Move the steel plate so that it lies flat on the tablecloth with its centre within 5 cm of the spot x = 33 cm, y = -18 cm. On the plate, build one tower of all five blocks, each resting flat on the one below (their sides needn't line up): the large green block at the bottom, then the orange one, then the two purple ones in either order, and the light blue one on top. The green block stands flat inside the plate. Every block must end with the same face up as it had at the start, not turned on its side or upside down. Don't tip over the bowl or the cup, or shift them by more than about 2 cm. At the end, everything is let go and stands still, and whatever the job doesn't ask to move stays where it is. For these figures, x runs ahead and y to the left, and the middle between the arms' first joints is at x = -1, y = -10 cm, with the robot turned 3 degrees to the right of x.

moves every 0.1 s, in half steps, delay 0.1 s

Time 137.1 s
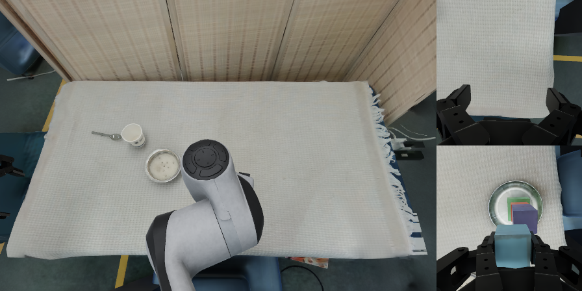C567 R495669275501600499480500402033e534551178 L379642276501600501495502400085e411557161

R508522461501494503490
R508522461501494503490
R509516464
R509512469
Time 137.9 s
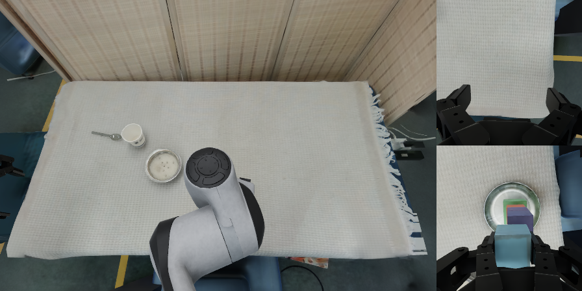C567 R495672273501600499480499402033e534551177 L379642276501600501495502400085e411557161

R508504475
R509500482
R507498490
R505498498
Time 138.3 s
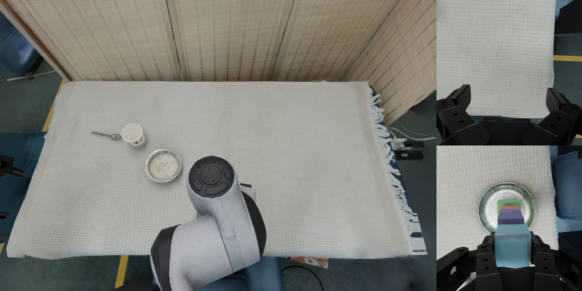C567 R496673270500600499483499402033e535552175 L379642276501600501495502400085e411557161

R503498504
R501500507
R501502507
R499502506
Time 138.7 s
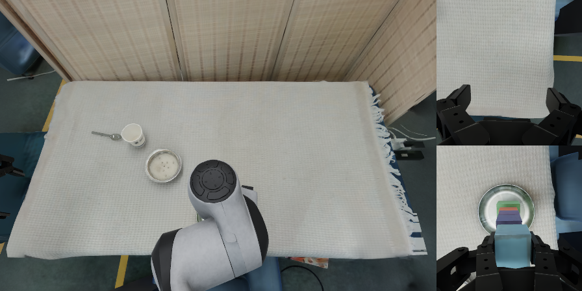C567 R496673269500600500483500402033e535552172 L379642276501600501495502400085e411557161

R497502505
R496502504
R496502504
R496502504
R496502504
R496508504
R496514504
R496516503
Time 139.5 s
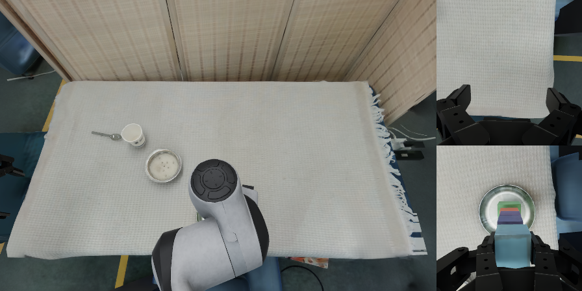C567 R497673269500600500483500402033e535552173 L379642276501600501495502400085e411557161

R498520504
R498524504
R501520503
R501516503
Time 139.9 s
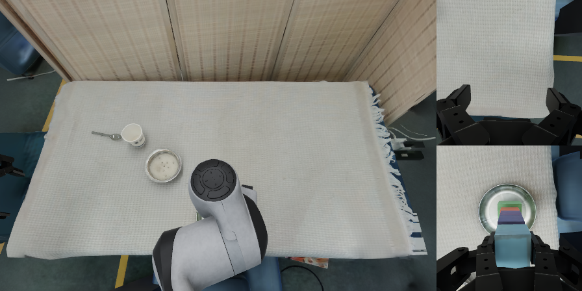C567 R496675270500600500483500402033e534552175 L379642276501600501495502400085e411557161

R502512501
R500508500
R500506500
R500506500
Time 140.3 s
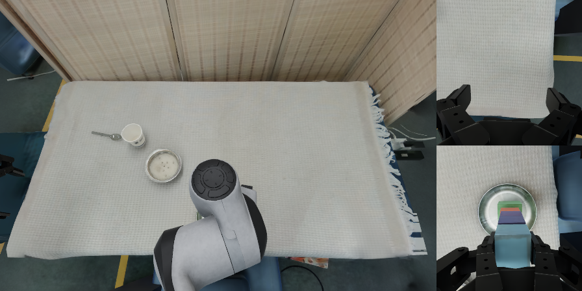C567 R496676270500600500483500402033e534552176 L379642276501600501495502400085e411557161

R500506500
R502506501
hold
hold
hold
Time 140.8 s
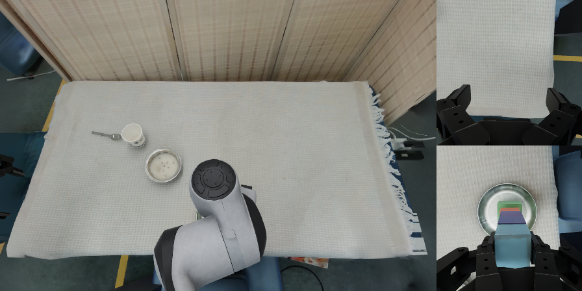C567 R496676270500600500483499402033e534551176 L379642276501600501495502400085e411557161

hold
hold
R500498500501500498540
R501496498501500498540
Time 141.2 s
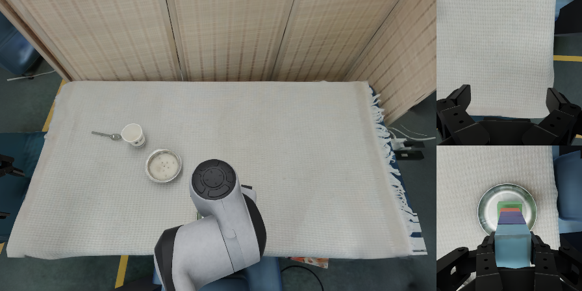C567 R496677270500600499483499402033e534551177 L379642276501600501495502400085e411557161

R501496498501500498540
R503496499501500498540
R504486496501500498531
R507476490501500498519
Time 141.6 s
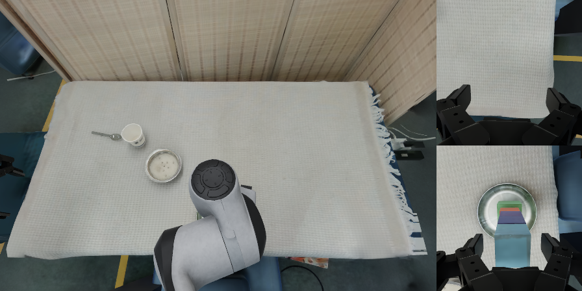C567 R496677270500600499483499402072e534552176 L379642276501600501495502400085e411557161

R507448490501500498507
R507420490
R507392490
R509376491
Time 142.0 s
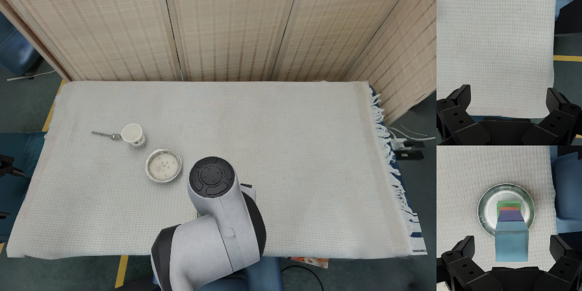C567 R496672270500600499483499401085e534552174 L379642276501600501495502400085e411557161

R507388495
R507406499
R508440497
R509468495
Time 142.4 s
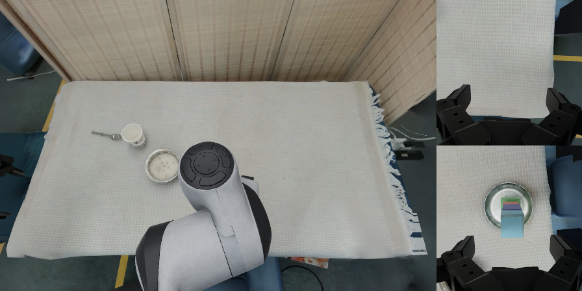C567 R495658271501600501483501401085e536553166 L379642276501600501495502400085e411557161

R511484492
R512490490
R510490489
R509490491
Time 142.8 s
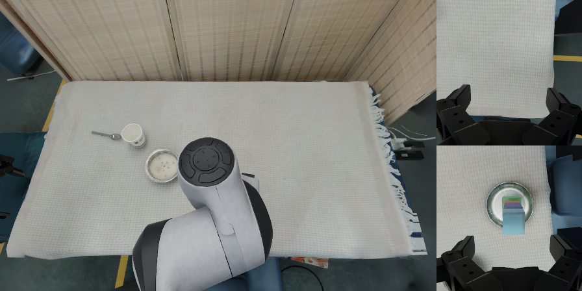C567 R495656271500600500483500402085e536553165 L379642276501600501495502400085e411557161

R508488493
R505488494
R503490495
R500494496
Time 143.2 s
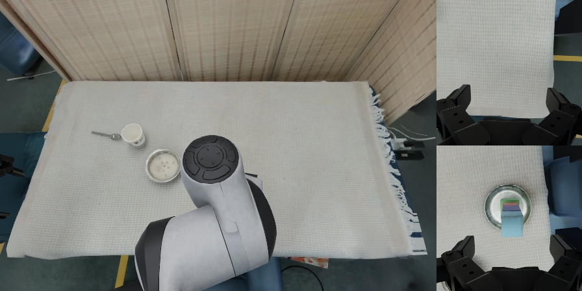C567 R497655271500600499482500402085e536553165 L379642276501600501495502400085e411557161

R497498496
R497502496
R497504496
R501504498
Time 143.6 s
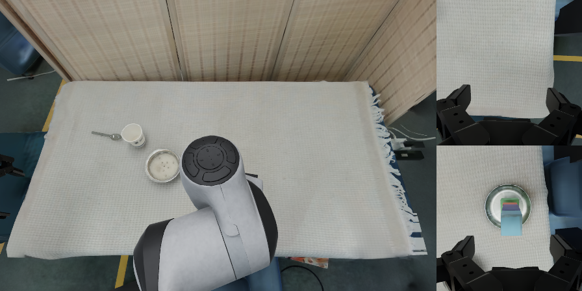C567 R496654270500600500483500402085e537553164 L379642276501600501495502400085e411557161

R503504499
R503506499
R503506499
R500504500
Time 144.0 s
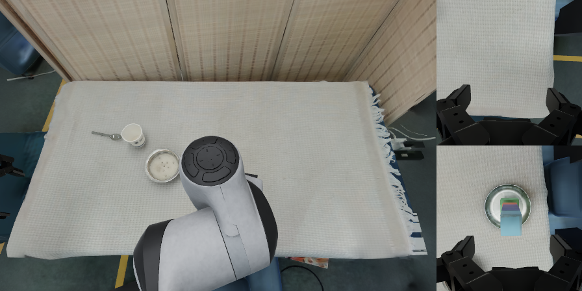C567 R496654270500600500483500401085e537553164 L379642276501600501495502400085e411557161

hold
hold
hold
hold
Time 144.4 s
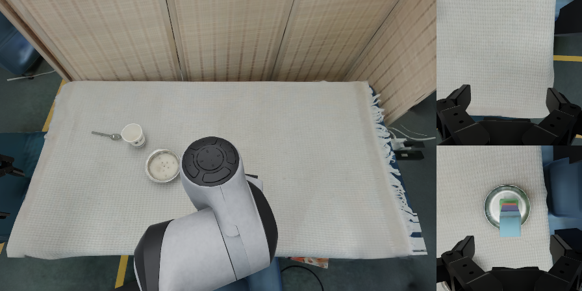C567 R496655270501600500483500401085e537553164 L379642276501600501495502400085e411557161

hold
hold
hold
hold
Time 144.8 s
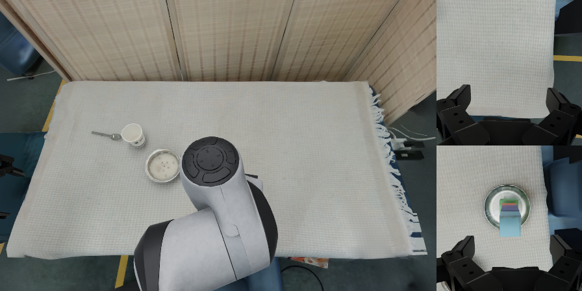C567 R496655270501600500483500401085e537553164 L379642276501600501495502400085e411557161

hold
hold
hold
hold
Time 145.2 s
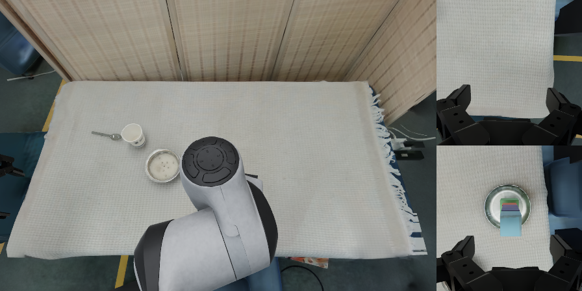C567 R496655270500600500483500401085e537553164 L379642276501600501495502400085e411557161

done
